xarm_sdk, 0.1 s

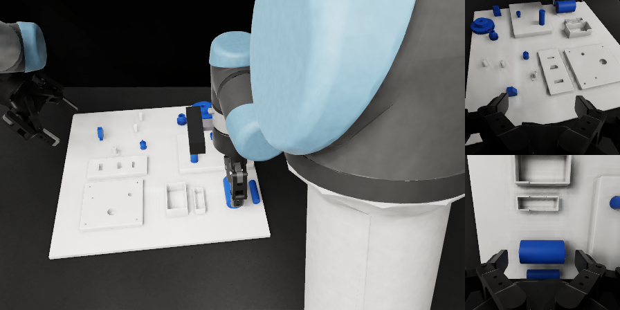R 466 -39 43, 0 0 -100, 100 7 0, 85. L 599 287 85, -13 -69 -71, -98 19 0, 85. Camera -119 4 697, 71 -5 -70, -6 -100 1
right.set_servo_cartesian([465.7, -39.1, 43.2, 179.9, 0.0, 94.3])
right.set_gripper_position(846)
left.set_servo_cartesian([598.5, 287.0, 85.3, 179.9, -45.0, -100.7])
left.set_gripper_position(846)

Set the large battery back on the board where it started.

right.set_servo_cartesian([466.5, -39.3, 59.1, 179.7, 0.0, 94.3])
right.set_gripper_position(847)
left.set_servo_cartesian([598.5, 287.0, 85.2, 180.0, -45.0, -100.8])
left.set_gripper_position(847)
